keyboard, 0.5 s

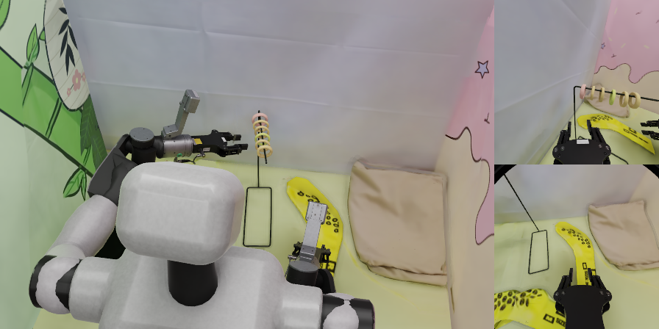R 166 1143 703, 22 67 71, 96 0 -29, 36. L -22 1044 965, 90 28 32, 38 -15 -91, 40. Camera 1241, 0 76 65, 100 0 0

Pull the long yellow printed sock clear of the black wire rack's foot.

esc
